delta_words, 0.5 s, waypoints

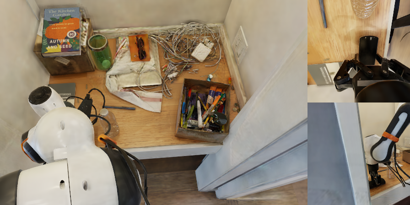R -333 927 328, 0 100 0, 0 0 -100, 74. Camera 943, 0 89 46, 100 0 0

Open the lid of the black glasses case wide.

R left 3 up 7 near 1 tipaway 0 close 1
